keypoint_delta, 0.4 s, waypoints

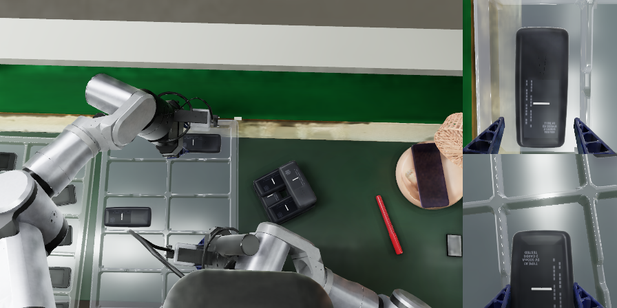R -71 1078 22, -51 86 3, 9 2 100, 47. L -105 1082 292, 38 92 -1, -2 0 -100, 57. Camera 1125, 0 97 23, 100 0 0

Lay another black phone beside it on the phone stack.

R536462515489498547514496520 L500500500
